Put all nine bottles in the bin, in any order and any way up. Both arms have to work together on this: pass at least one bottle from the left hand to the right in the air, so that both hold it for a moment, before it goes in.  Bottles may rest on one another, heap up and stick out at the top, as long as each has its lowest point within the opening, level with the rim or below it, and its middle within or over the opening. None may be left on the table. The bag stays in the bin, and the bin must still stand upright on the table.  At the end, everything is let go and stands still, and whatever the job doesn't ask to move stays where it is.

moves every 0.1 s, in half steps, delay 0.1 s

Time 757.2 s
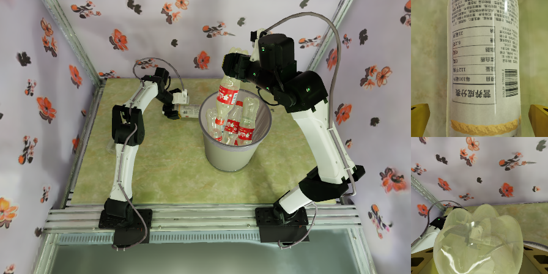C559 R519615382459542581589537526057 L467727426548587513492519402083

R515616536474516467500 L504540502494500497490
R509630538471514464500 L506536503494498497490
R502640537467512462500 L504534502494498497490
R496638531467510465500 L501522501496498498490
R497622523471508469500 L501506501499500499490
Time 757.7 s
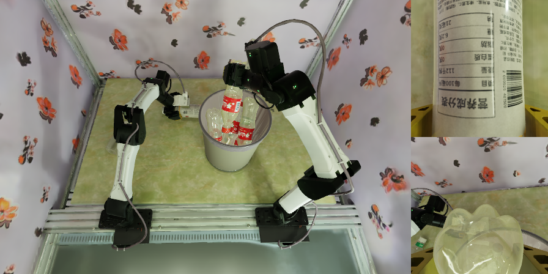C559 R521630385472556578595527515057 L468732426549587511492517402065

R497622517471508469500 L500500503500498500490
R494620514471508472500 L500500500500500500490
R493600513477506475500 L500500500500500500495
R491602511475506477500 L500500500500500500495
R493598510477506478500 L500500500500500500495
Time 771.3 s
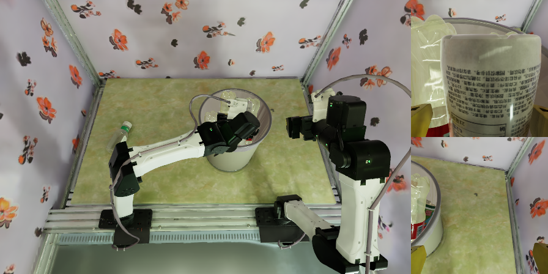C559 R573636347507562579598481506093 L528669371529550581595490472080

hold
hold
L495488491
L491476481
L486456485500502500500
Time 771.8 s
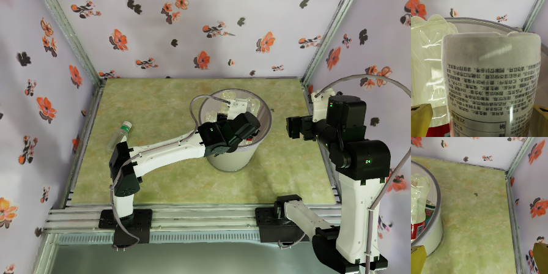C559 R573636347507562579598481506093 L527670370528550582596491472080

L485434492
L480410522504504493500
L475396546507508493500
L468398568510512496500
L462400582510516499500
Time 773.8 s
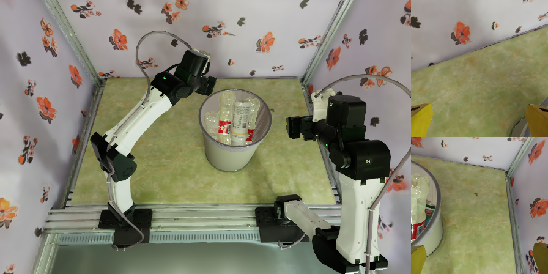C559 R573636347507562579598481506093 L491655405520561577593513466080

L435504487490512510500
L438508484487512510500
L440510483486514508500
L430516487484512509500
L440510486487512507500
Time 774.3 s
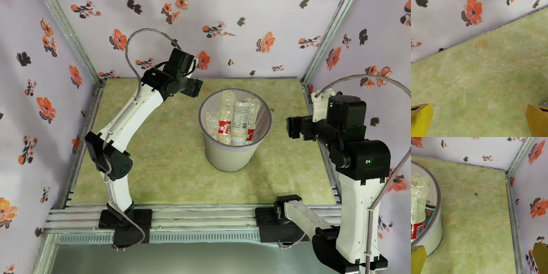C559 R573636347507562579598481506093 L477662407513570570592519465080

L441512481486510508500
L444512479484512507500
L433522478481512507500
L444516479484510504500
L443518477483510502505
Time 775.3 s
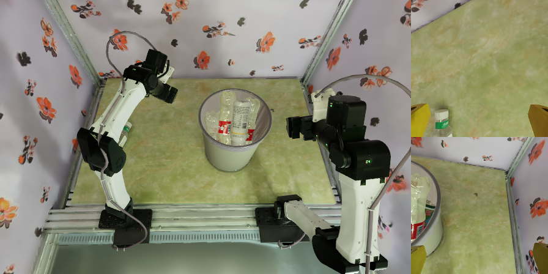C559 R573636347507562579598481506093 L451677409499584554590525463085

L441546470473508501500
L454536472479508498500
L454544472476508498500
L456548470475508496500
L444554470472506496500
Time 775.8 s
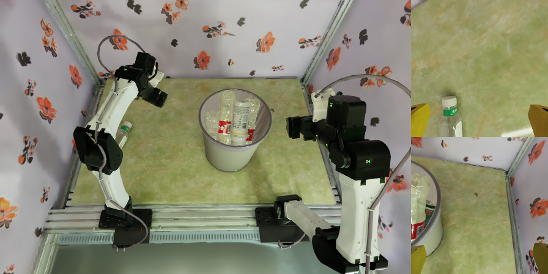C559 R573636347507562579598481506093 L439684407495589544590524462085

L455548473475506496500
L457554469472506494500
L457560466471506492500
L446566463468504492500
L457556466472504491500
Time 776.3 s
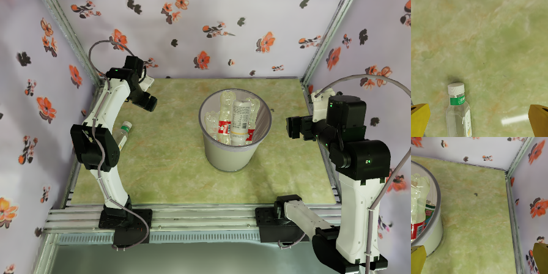C559 R573636347507562578598481506093 L427692405492594534590521463085

L460554464472504491500
L462554459472504488500
L452560455469502488500
L462552459473502487500
L462552456472502485500
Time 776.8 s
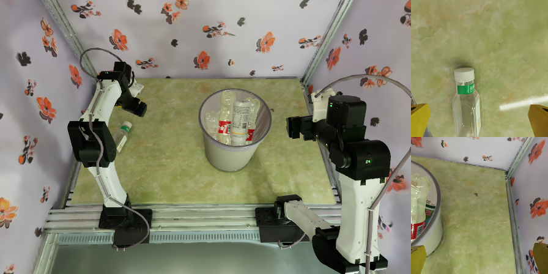C559 R573636347507562578598481506093 L414701402490597522592518465085

L465552454472502482500
L459556451472500482500
L466552450474500484500
L477544453476500484500
L488534459479502481500
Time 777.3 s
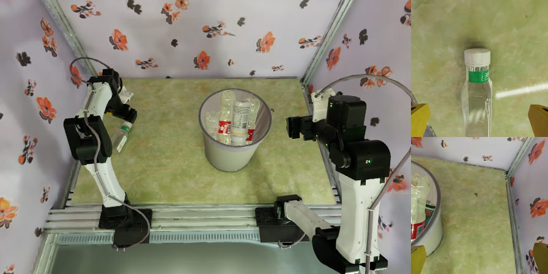C559 R573636347507562578598481506093 L403709397490599511594513468085

L491530459481502482500
L494528459481502482500
L498526460482502481500
L502522462484502483500
L505522462484502483500
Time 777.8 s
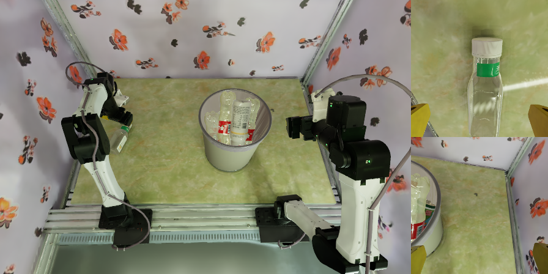C559 R573636347507562578598481506093 L398713395492599506595510470085

L505522462484502483500
L505522462484502483500
L507520463484502483500
L511516465486502483500
L515514466486504483500
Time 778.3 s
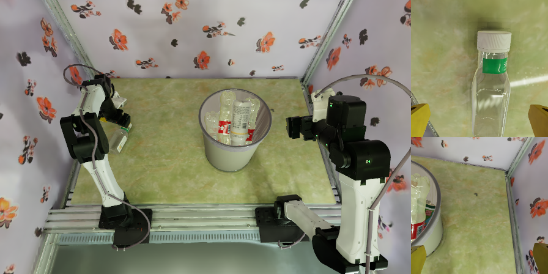C559 R573636347507562578598481506093 L395715394492600503595509471085

L518510469488504481500
L518510469489504483500
L518510469489504483500
L518510469489502483500
L515506475489502486500
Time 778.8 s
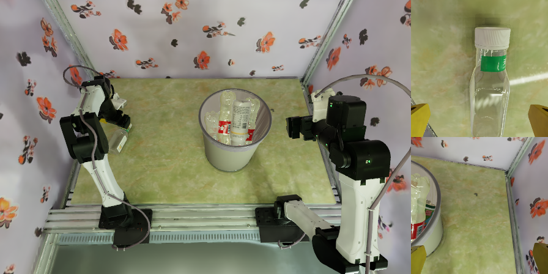C559 R573636347507562578598481506093 L396716392494600501595506470085

L513502485493502490500
L510500490496502493500
L506500497
hold
hold
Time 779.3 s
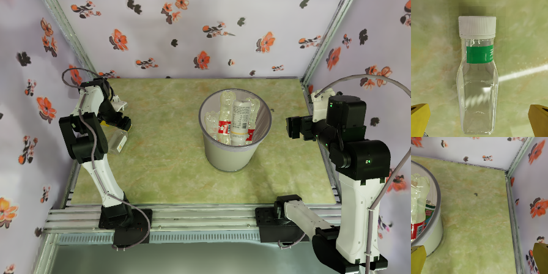C559 R573636347507562578598481506093 L398716389500600498595499469085

hold
L497500503
L497500503
L497498503
L497498503
L497498503
L497498503
hold
L496510507
L493524513501504501500
L493552513
L492576515504504502500
L495570513506502503500
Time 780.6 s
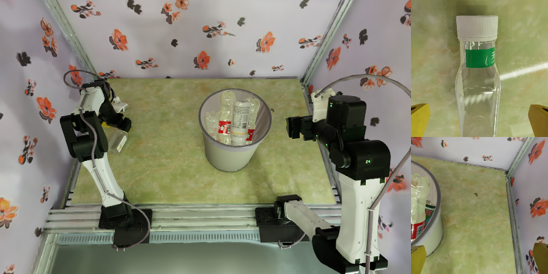C559 R573636347507562578598481506093 L397721389501600496595498468085

L494564514506502503500
L492554518510502505500
L494548517510502505495
L495544513507502504495
L495530513506502503490
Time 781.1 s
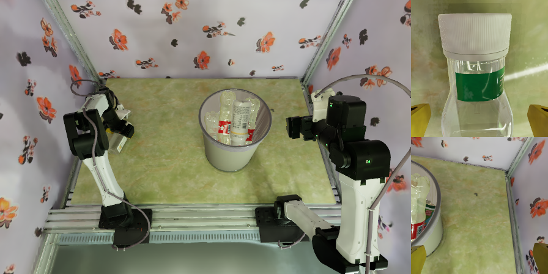C559 R573636347507562578598481506093 L397732389501600495595498468082

L495516513506502503490
L495510510506502503490
L497508506506502503490
L497508506503500503490
L497506503503500503490
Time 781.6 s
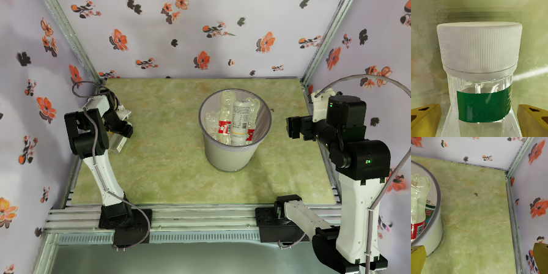C559 R573636347507562578598481506093 L397734390501600497595498468063

L498504504503500503490
L499504501501500501490
L499502501501500501490
L499498501501500501490
L499498501501500501490
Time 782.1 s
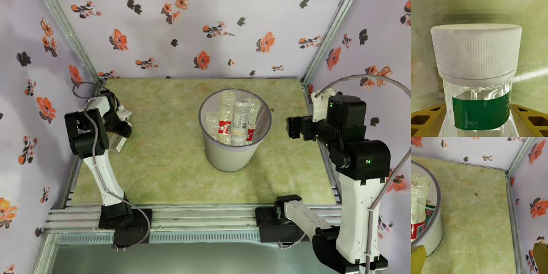C559 R573636347507562578598481506093 L397735391501600498595499468049

L499498501501500501490
L500498500500500500495
L500498500500500500495
L503486503501500501495
L505472506503502500505
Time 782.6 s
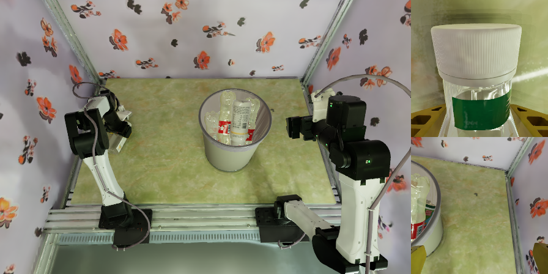C559 R573636347507562578598481506093 L397735391501600498595499468047

L521446513507504502500
L532420522513504502500
L557388534523508503500
L577356543531508504500
L558374533525504504500
L560374529527502502500
L564380522527500499500
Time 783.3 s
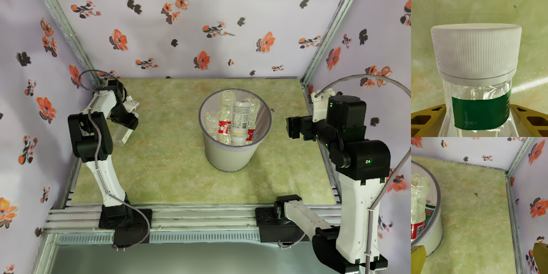C559 R573636347507562578598481506093 L408722397499600510591505460048

L579370519531500498500
L593352522540502498500
L566376517533500500500
L560376514533498497500
L563376515534496495500
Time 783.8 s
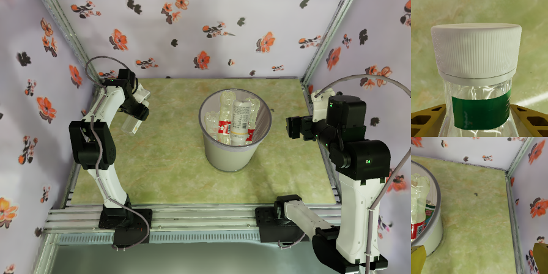C559 R573636347507562578598481506093 L423706401501597525589511456048

L578362509538498491500
L595344507544500489500
L565368505537498490500
L561368503537496487500
L564370500539494486500
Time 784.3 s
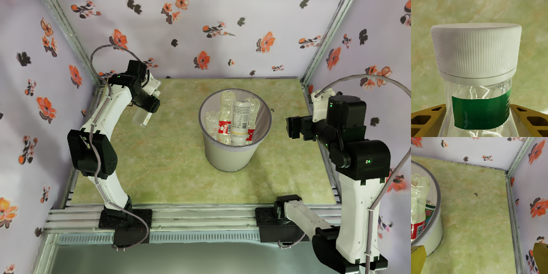C559 R573636347507562578598481506093 L439689402506591540588514454048

L579356497543496481500
L565370496539498483500
L564358498543496479500
L568350496545496474500
L582338494549496470500
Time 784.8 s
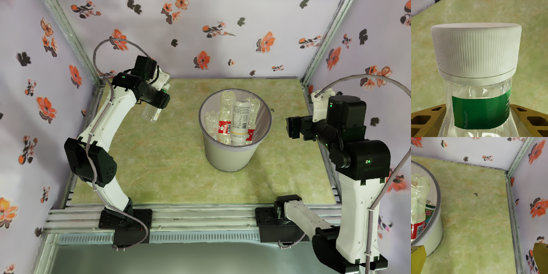C559 R573636347507562578598481506093 L452676400513585551588514454048

L567358495543498473500
L565354488545498469500
L567348483543496464500
L551366490539496469500
L570354481542500463500
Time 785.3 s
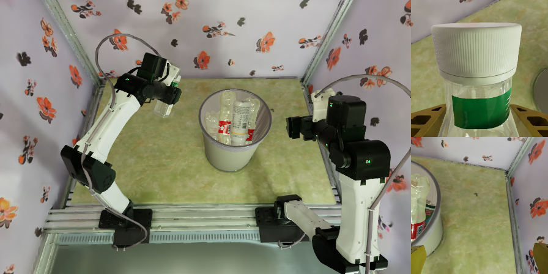C559 R573636347507562578598481506093 L466663396524575562588511453048

L574346474541500459500
L554362482536496463500
L563358473536500460500
L565358469535500456500
L553368472532498458500
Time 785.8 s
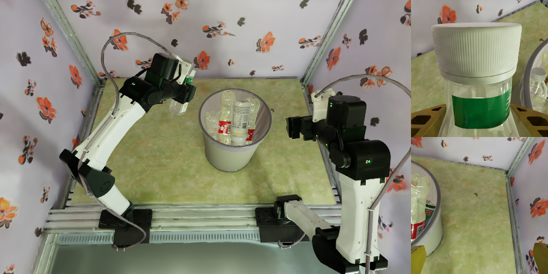C559 R573636347507562578598481506093 L481652392536565567586505450048

L542376477529498464500
L517388486526496467500
L509394492525494471500
L507400490523494472500
L510402488522496474500
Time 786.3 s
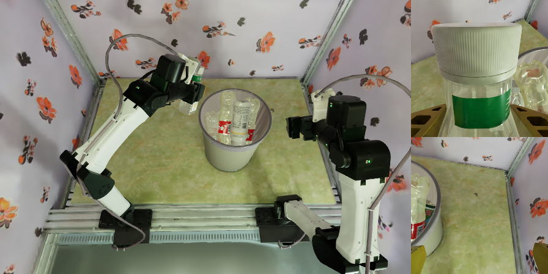C559 R573636347507562578598481506093 L489647389542558569586499448048

L510402488522498474500
L505404490523496475500
L502406493522496477500
L499408493522496477500
L496408493520496478500
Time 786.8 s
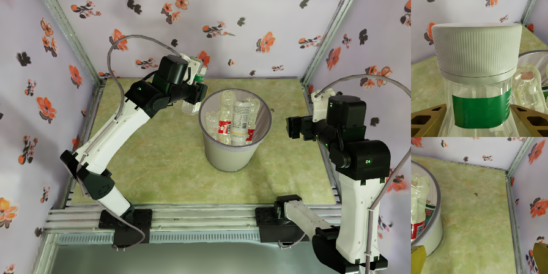C559 R573636347507562578598481506093 L491646388544557570585498448048

L496410493520496478500
L496410493522496479500
L496418493520496481500
L496440496515498486500
L497472500507498493500
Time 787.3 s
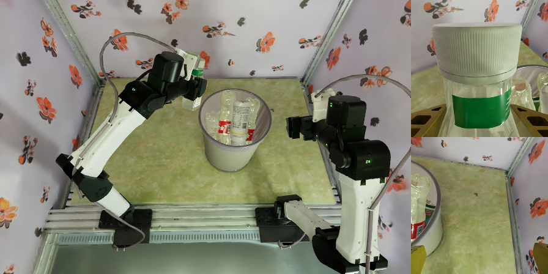C559 R573636347507562578598481506093 L490637387547548574586495449048

L501500504
L503518506
L504520504
L504520504
L504518504
L504518504
L504518504
L504518504
L504516504
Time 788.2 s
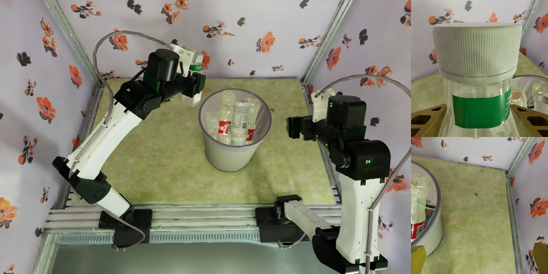C559 R573636347507562578598481506093 L490633387548544576586494449048

L503514503
L500510500
L499506499
L499504499
L499504499
L499504499
L499504499
L499504499
L499504499
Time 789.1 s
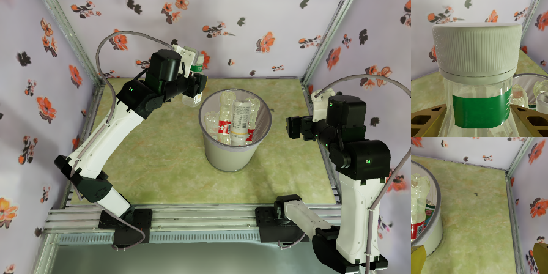C559 R573636347507562578598481506093 L490634388547545576586495450048

hold
hold
hold
hold
hold
hold
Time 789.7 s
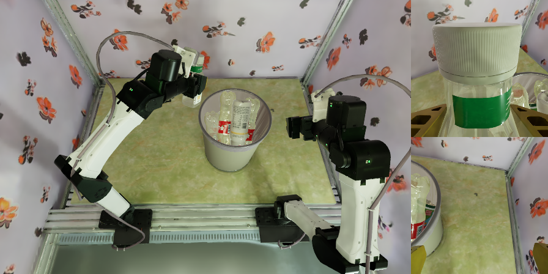C559 R573636347507562578598481506093 L490635387547546575586495450048

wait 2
L520490495499506493500
L540480490499512487500
L563486485495518483500
L580492482492522480500
L585506480486524480500
L587516478484524480500
L571506482488518481500
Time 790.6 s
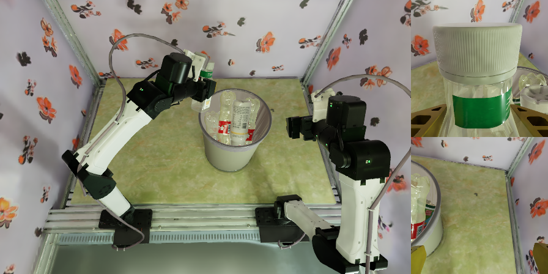C559 R573636347507562578598481506093 L500640385554550568582488444048

L566514479486518483500
L563526476485518484500
L551520482489514486500
L549538479485514490500
L547546477483514491500
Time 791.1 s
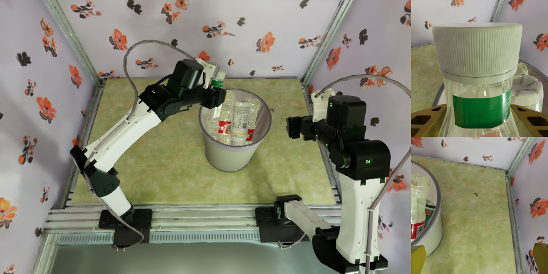C559 R573636347507562578598481506093 L508647381560555558577479440048

L540532481486512491500
L539534480486512491500
L537530481486510491500
L533524483489510491500
L530520482490510493500
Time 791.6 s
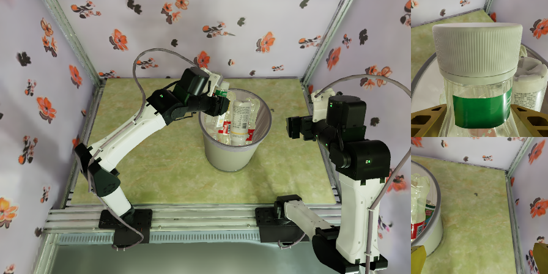C559 R573636347507562578598481506093 L511657377562560550575474439048

L530518485490510493500
L529518487492508494500
L529518487492508494500
L526512489495508494500
L524512491493508493500
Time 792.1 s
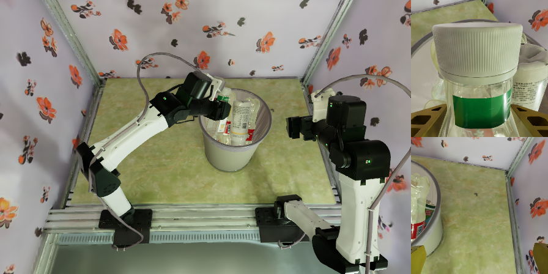C559 R573636347507562578598481506093 L513661375563563546574471439048

L523512492493506493500
L524514491493506493500
L523514489495506494500
L524508491496508493500
L523502492496508493519
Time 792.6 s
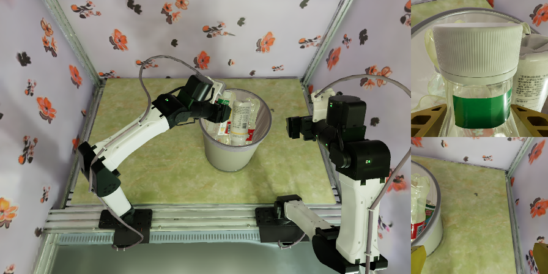C559 R573636347507562578598481506093 L513664374562565543574470440048

L521498494497506491519
L520496495499506493512
L521496496499506493500
L520496495499506493500
L518498496499504493500
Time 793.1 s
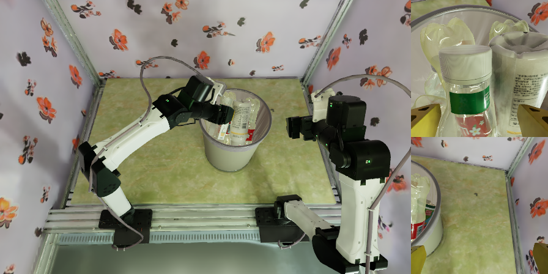C559 R573636347507562578598481506093 L514664373564564542573468439066

L514500498
L507502499
L503502500
hold
hold
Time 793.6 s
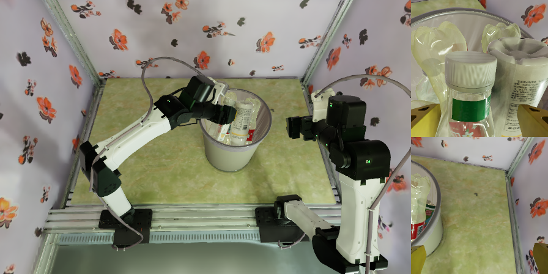C559 R573636347507562578598481506093 L516664373566563541571466438066

L493494498
L486484497
L482476495
L478468494
L476452487501502501500
L477436478504504502500
L494420462509512497500
L509416448514520498500
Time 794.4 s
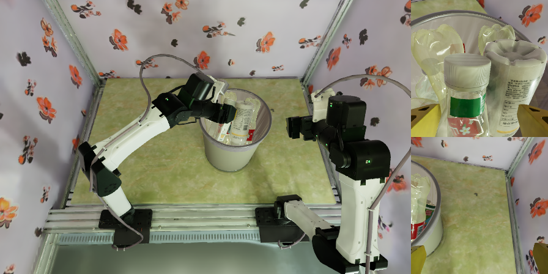C559 R573636347507562578598481506093 L516660372567562540570465437066

L522424430517526500500
L528428422518530502505
L519448438515524505505
L509462439518526513516
L505478435519528520514
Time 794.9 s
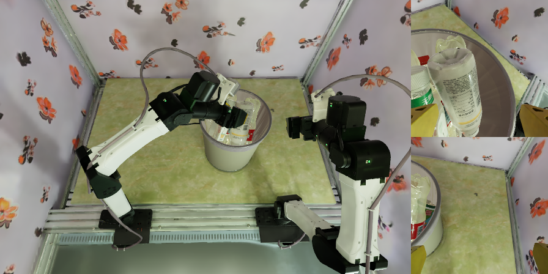C559 R573636347507562578598481506093 L523647360575557534558469425073

L503486428522532523517
L499490432522530523510
L492492447522524523505
L485494473518514519500
L484496480515510516500
